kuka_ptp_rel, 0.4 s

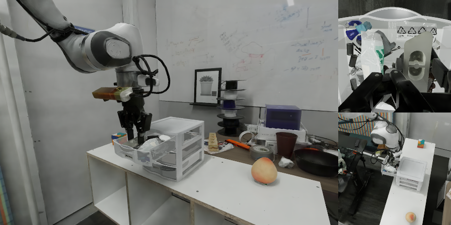R joints 14 10 -12 -125 2 135 -2, 553 26 151, 0 0 -100, -5 100 0, 47. Camera 220 -402 335, 75 63 -18, 64 -77 -3

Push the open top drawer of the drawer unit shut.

PTP_REL {A1 -0.30, A2 -14.75, A3 0.10, A4 -11.36, A5 -4.20, A6 2.41, A7 2.31}
GRIP(47.2)
